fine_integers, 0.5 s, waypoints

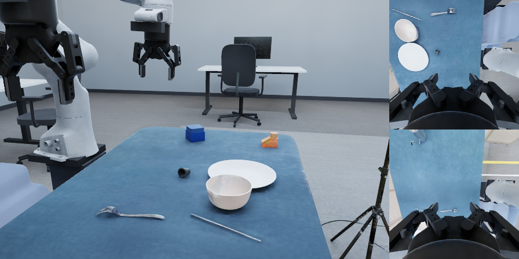R 329 -243 318, -1 -2 -100, -100 -4 1, 85. L 318 244 297, -6 2 -100, -100 1 6, 85. Camera 681 -619 402, -26 92 -28, 96 27 0
32866,-24334,31776,22545,-21616,47,8493,31783,24417,29750,21821,-22134,-922,8488

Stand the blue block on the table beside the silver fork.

32866,-24334,31776,22545,-21616,47,8493,37294,32304,24818,23610,-19780,-6,8488
